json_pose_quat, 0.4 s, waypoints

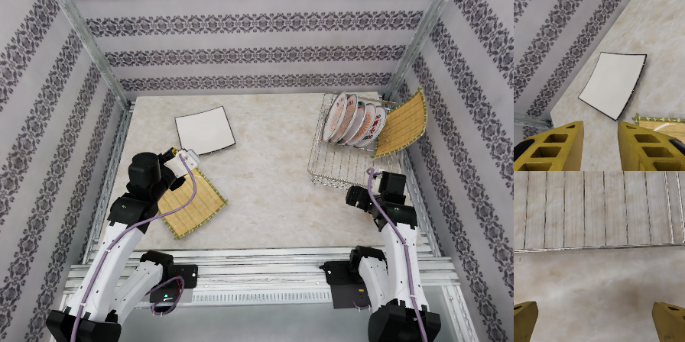R 204 -345 111, 55 -9 -83, -31 -94 -11, 84. L 289 229 257, 87 -23 -43, -48 -59 -65, 23. Camera -160 5 952, 49 0 -87, -2 -100 -1
{"right": {"position": [0.204, -0.345, 0.111], "rotation": [0.005, -0.942, 0.168, -0.289], "gripper": 0.084}, "left": {"position": [0.289, 0.229, 0.257], "rotation": [0.144, -0.730, 0.427, -0.513], "gripper": 0.023}}

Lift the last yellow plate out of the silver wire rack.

{"right": {"position": [0.207, -0.381, 0.104], "rotation": [-0.037, -0.960, 0.137, -0.240]}, "left": {"position": [0.288, 0.229, 0.257], "rotation": [0.145, -0.730, 0.426, -0.514]}}
